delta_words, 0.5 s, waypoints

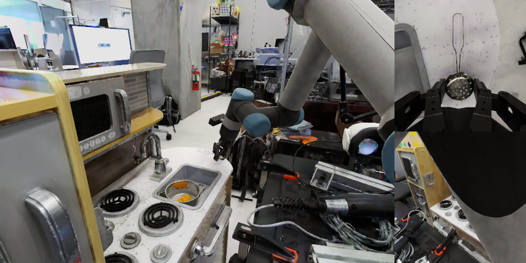R 99 435 831, -23 95 21, 66 0 75, 41. Camera 482, 0 37 93, 100 0 0

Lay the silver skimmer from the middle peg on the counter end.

R left 1 down 7 near 1 tipaway 0 close 40
